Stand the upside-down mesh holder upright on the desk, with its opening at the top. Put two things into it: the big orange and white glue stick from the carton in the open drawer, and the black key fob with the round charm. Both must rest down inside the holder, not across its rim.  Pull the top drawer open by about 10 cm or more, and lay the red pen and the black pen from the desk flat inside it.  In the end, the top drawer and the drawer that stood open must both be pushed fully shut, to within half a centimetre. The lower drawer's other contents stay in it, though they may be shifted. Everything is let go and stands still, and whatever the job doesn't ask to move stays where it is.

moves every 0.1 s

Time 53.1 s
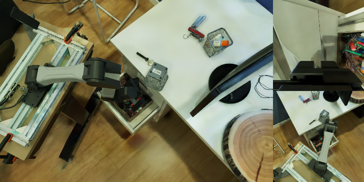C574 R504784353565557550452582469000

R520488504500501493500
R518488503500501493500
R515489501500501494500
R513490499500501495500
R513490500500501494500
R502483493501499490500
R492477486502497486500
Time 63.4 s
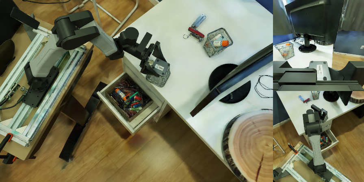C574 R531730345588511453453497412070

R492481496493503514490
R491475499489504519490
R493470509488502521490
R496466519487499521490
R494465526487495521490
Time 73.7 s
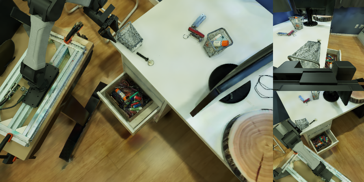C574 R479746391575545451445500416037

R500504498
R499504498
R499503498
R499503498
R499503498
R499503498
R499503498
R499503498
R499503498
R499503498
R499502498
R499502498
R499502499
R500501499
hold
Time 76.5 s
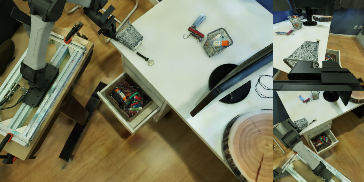C574 R478746390573546449445495416003

R475466506508497535497
R481460511518500540497
R489458514526502542497
R495458510531504541497
R497459507533503540497
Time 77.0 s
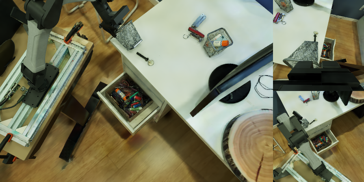C574 R476736389546578458444489418003

R496460506535502539497
R494461508537500537497
R493463508540497535497
R494465509542496533497
R501474506540494527497
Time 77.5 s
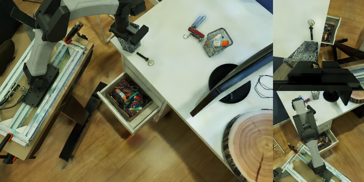C574 R480725383500600497439497421003

R507484504538492522497
R507497504529491516497
R506503505522491511497
R503498509515493505497
R501491513512494501497
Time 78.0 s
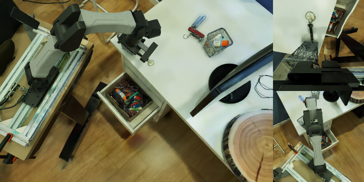C574 R484728379481596520441506420003

R502486513509496499497
R504487511508497498497
R504487510506498498497
R505488510506498497497
R504490508505499498497
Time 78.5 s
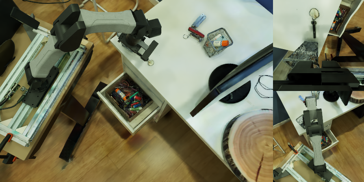C574 R484726381481595525443510419003

R502493506503499498497
R501495504
R501496502
R501497502
R501497501
R501497501
R501498501
R501498501
R501498501
R501498500
R501498500
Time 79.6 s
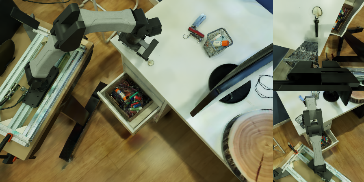C574 R484725382481594527444512418003

R501498500
R501498500
R501498499
R501498499
R501498499
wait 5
R499491493491504501497
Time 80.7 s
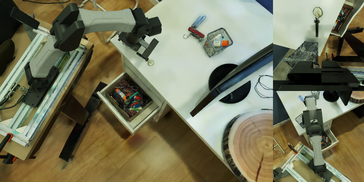C574 R484725382482594527444513418003

R499482486482507501497
R507474481479514499497
R513472478480519497497
R523477470484525496497
R534481464487530495497
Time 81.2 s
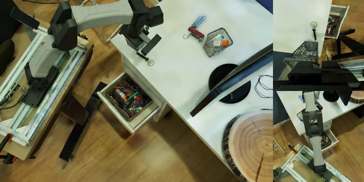C574 R489715380490598515434504425003

R539488455491536496497
R542493446493541498497
R545502447500537498497
R550505454506531496497
R548515464511523496497
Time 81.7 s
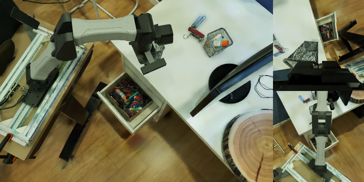C574 R506709360503599514408508462003

R546524473514518496497
R535539483516512500497
R525552488515509503497
R514553493513506505497
R506552494510505507497
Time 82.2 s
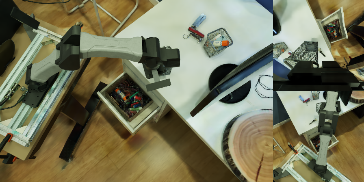C574 R517715352510596527404517477003

R501543497508503508497
R500536498506502507497
R499531499504502506497
R499528499503502505497
R498528499503502505497
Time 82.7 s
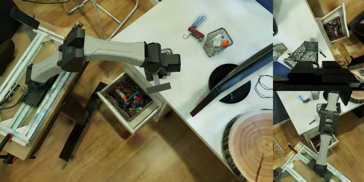C574 R518718351510595530404517479003

R497528499503502506497
R496526498502502506497
R497520497501501505497
R499509498
hold
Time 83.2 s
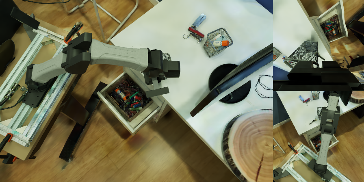C574 R516726351504595532403511480003

R502494501
R502494501
R502495501
R502495501
R502495501
R502495501
R502495500
R501495501
R500497500
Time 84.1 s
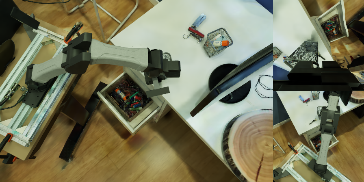C574 R517725351505595532403512480003

R499498500
R500498500
R499498500
R499498500
R500498500
R500498500
R502504500500501499497
R505511501500501498497
R503517502
R499523503500500500497
R496522502
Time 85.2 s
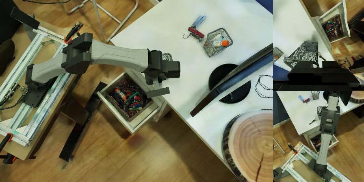C574 R518727351507595532403513481003

R496517502
R498514502500500501530
R497514502500500501530
R496514502500500502525
R495514502
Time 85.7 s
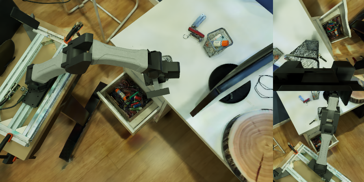C574 R518728351507594532403514482034

R495512502
R497509502
R497507502
R493493498500499503500
R487480494500499505500
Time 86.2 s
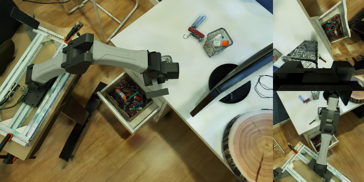C574 R518729351507594532403513482034

R490465492500499503500
R496449491500500498500
R505443491497498491500
R508443489495496487500
R508454486490492485500
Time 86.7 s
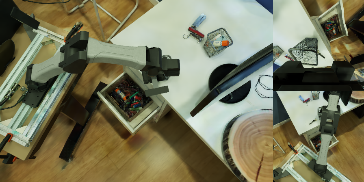C574 R517720351507595532403514480034

R508467483484489484500
R502479489474481483500
R499485497465474480500
R494491519460469478500
R491496534457467477500
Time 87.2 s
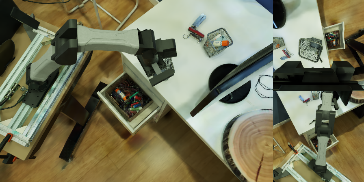C574 R515718353516598511413520456034

R494507538455468475500
R500517534453471473500
R504522522454480470500
R509521514457487466500
R511514509463496461500
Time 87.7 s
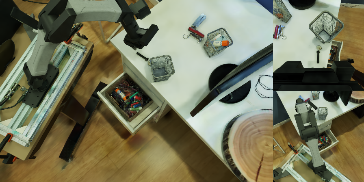C574 R502735375544585472446500416034

R513507508468502457500
R511506505474505457500
R506511501479507460500
R502514493484508470500
R500512488488507479500
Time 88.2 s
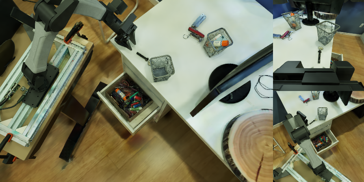C574 R497746379572552453448495415034

R506500489493506485500
R510492493496505488500
R509490496498504491500
R506493496497503494500
R505495496497502495500
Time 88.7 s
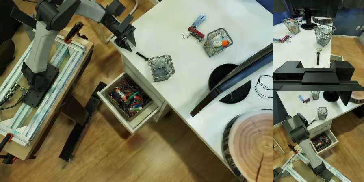C574 R498745378574544450445499417034

R504495496497502496500
R503497496497502497500
R501499497
hold
hold
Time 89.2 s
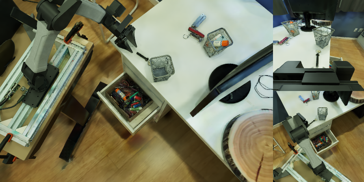C574 R499745377575540447443498418034

R501498502
R501498502
R501498502
R501498502
hold
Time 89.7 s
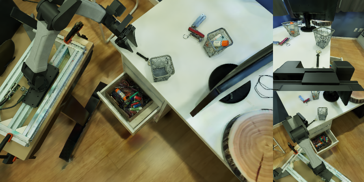C574 R500745377575540447443499418034

hold
hold
hold
hold
hold
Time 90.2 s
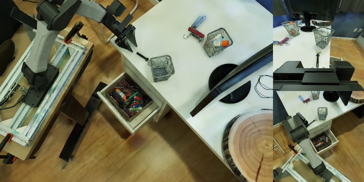C574 R499745377575540447443498418034

hold
R502502499
R504504498
R506505497
R508507496
R510508495501500501500
R511508495
R513508494
R514507495
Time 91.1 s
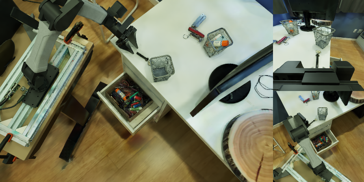C574 R500746376575540447443496418034

R514508496
R512507498
R511508499503500501500
R510509499503500501500
R510511499503500501500
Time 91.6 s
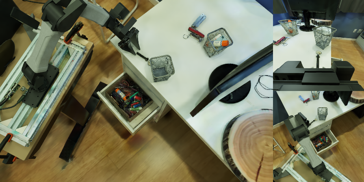C574 R503748375574540446443496418034

R508513497503499501500
R508514497503499501500
R508513497503499501500
R508513497
R507514496
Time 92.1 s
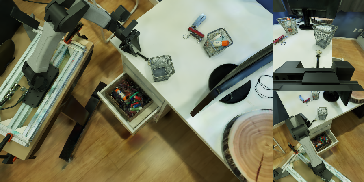C574 R504751374574540446443496418034

R508514496
R500500500500500500500
R500500500
hold
R501501497
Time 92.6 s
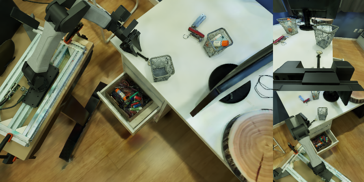C574 R505751374575539446443496418034

R501501497500500500466
R501501497500500500466
R501501497500500500481
R501501497501501500492
R501501497501501500492
R501501498500500500492
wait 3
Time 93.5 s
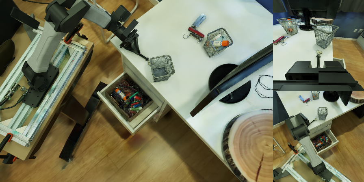C574 R505751374575539446443496418008

hold
hold
R499501499
R498502498
R498502498
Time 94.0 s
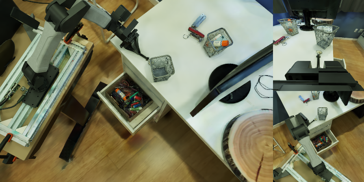C574 R505751375575539446443497418008

R498502498
R498502498
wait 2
R490496502497495510492
R480491505493490519492
R479479510491478532492
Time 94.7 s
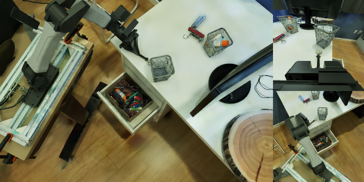C574 R503751374574542447447489416008

R480468516491468542492
R494445518495461540492
R507427518499458536492
R520413509504460527492
R525407501507462520492
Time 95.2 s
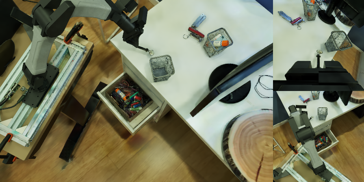C574 R504733377565571475494472404008

R521413486508468516492
R516422476508472514492
R513438463509479514492
R510450452511485515492
R507468451512491516492
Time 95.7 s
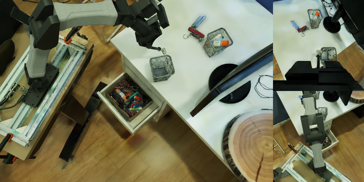C574 R516710360557582497517485403008

R506481455513494516492
R505497471511495514492
R503513485509495513492
R495515499506495511492
R493506508505495507492
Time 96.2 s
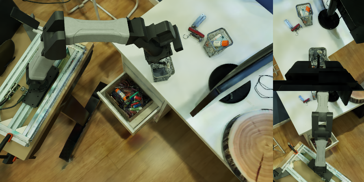C574 R521712346546589506518497402008

R495494509503496503492
R499488507503498500492
R500488506
R501488506
R501489505
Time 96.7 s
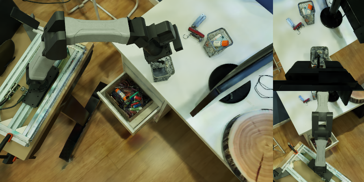C574 R520711347544589509520500402008

R500493504
R498498502
R498499502
R499499502
R500499502
